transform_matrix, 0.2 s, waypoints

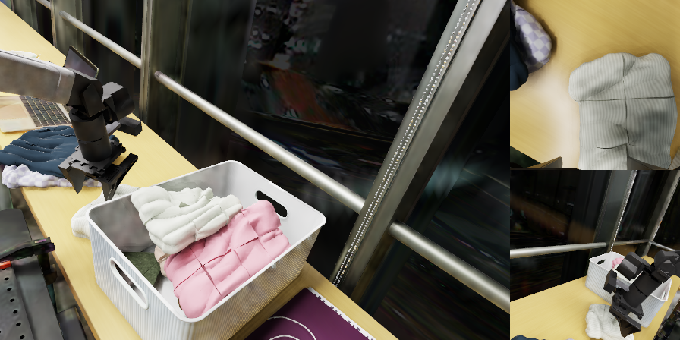R 447 227 84, 22 19 -96, 61 -80 -1, 74. Camera 310 -412 551, 59 64 -48, 79 -57 21
matrix: 0.763 0.606 0.224 0.447 0.576 -0.796 0.187 0.227 0.292 -0.014 -0.956 0.084; gripper: 0.074

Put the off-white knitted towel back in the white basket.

matrix: 0.722 0.640 0.264 0.468 0.600 -0.768 0.223 0.240 0.346 -0.003 -0.938 0.045
